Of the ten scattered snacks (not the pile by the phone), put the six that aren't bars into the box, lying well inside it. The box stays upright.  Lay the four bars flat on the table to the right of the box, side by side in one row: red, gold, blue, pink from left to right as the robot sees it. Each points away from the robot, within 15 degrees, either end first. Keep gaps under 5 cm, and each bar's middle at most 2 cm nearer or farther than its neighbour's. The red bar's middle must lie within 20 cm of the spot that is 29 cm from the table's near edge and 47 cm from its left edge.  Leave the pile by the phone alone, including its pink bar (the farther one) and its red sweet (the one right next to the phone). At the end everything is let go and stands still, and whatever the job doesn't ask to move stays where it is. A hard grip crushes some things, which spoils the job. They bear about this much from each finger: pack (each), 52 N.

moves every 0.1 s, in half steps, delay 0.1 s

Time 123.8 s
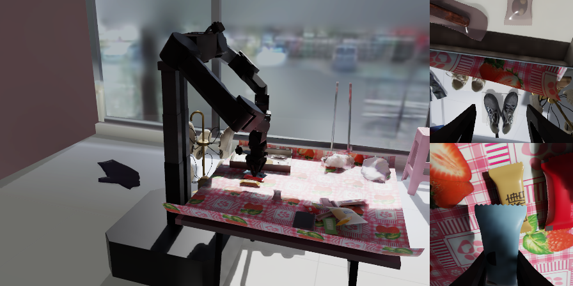C520 R542677630500600501549499587028e524582578 L562658740500600500400500509052e540568801

R463532479498470501500
R479528482496478501500
R494524487498488501500
R506522492497494499500
R509522489
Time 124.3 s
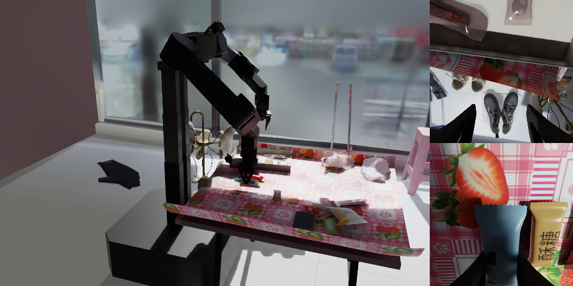C520 R535684626498600501535499594028e524582577 L562658739500600500400500509052e540568801

R505522496e491520505
R503520501497496499500e487524505
R494520506
R500516500
R508516497
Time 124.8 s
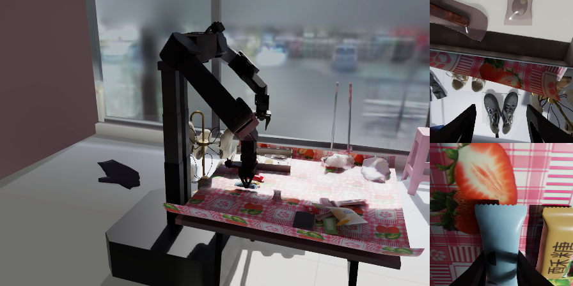C520 R535688626499600500533500594028e523585578 L562658739500600500400500509052e540568801

R504516499
R499510504
R499506504e494510502
R501504504e494508502
R498504507
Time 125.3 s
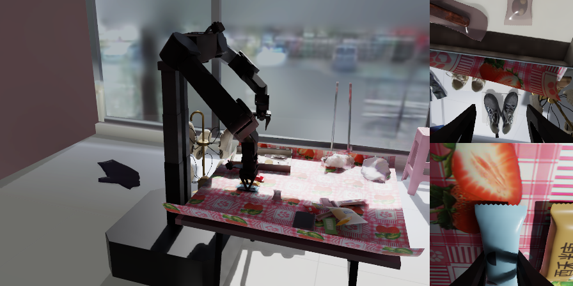C520 R536690626499600500533500595028e523586579 L562658739500600500400500509052e540568801

hold
hold
hold
hold
hold
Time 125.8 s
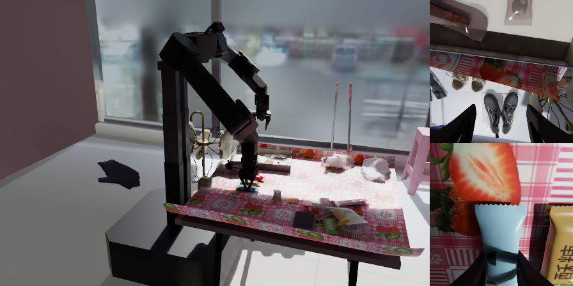C520 R536690626499600500533501594028e522587579 L562658739500600500400500509052e540568801

hold
hold
hold
hold
R500500500500500500515
R500500500500500500515
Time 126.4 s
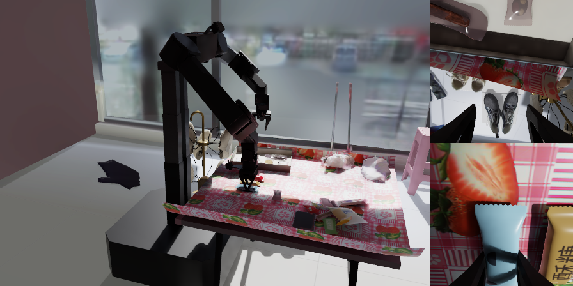C520 R536690626499600500533501594033e522587579 L562658739500600500400500509052e540568801

R500498500500500500510
hold
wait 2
R500482500
R500464500
R508452497504510499500
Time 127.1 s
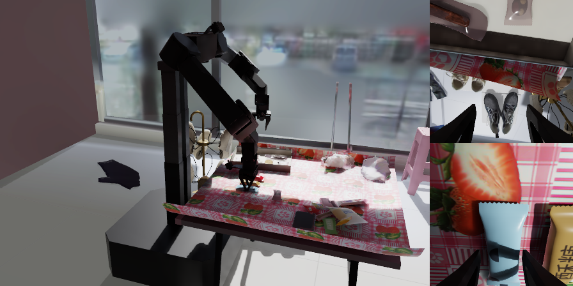C520 R535689627498600499533502595042e522586578 L562658739500600500400500509052e540568801

R526448489503518497500
R535460473499528496506
R536470475499534496506
R535482477501538497507
R525494474501540502500
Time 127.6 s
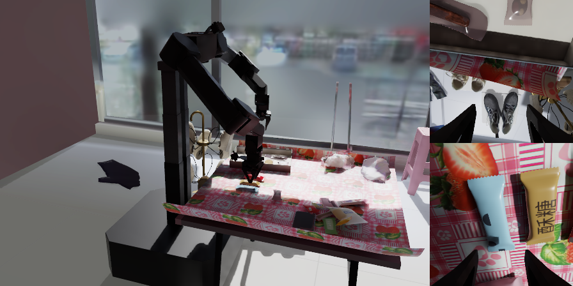C520 R542679626500600501554499584049e519585574 L562658739500600500400500509052e540568801

R523500469499542503506
R531500468497542499500
R531500468498540501505
R527502467501540502500
R530502471500540500500
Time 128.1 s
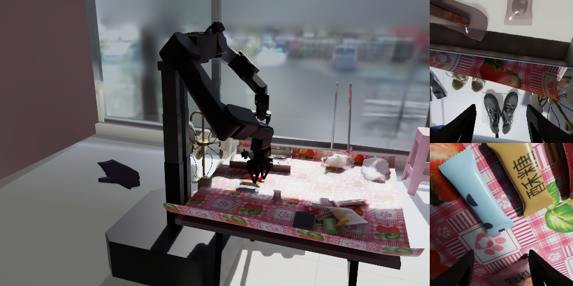C520 R549679621499600501579500561056e512591573 L562658740500600500400500509052e540568801

R526502472498540501500
R527504474498540501500
R529504479500540500500
R530504483503540501500
R527504480503540501500e498506505
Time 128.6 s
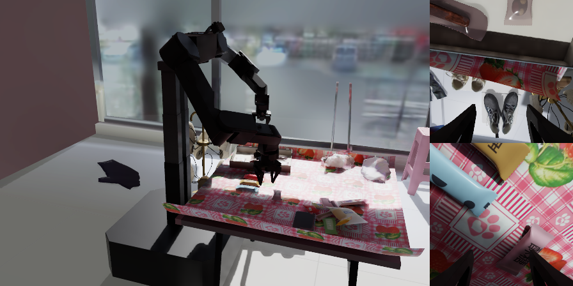C520 R556679615500600501595500530057e508596574 L562658740500600500400500509052e540568801

R526506476500540500500e501504504
R529506469496536501500
R520502485501524502500
R514508491501520502500
R510510492501522502500
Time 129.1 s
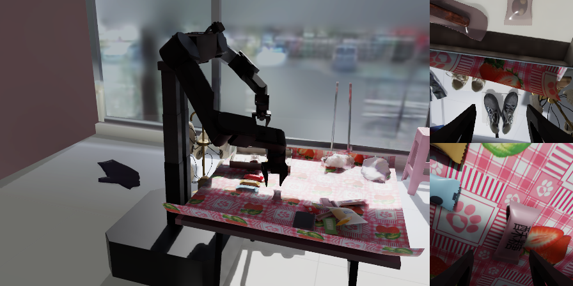C520 R562680611500600501600500504057e507598575 L562658740500600500400500509052e540568801

R512508487500522500500
R507506491500516500500
R504508494501514502500
R505512496501516502500
R507512495501518502500
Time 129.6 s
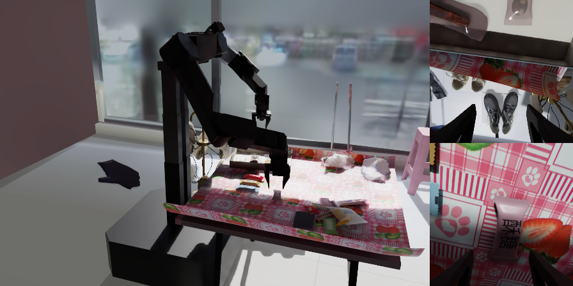C520 R565682609500600500599500489057e507600577 L562658740500600500400500509052e540568801

R504512494501518502500
R501510496500510500500
R497504499
hold
hold
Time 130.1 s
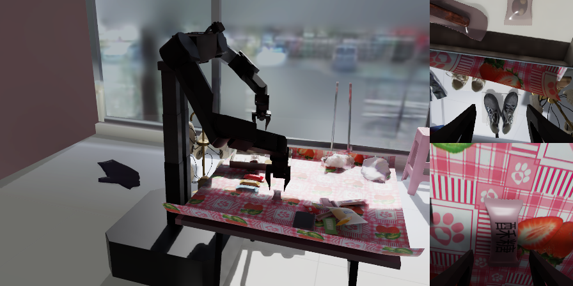C520 R565683609500600501598500481057e506602578 L562658740500600500400500509052e540568801

hold
R502510499
R503522503
R502518499
R500516500
R501516496
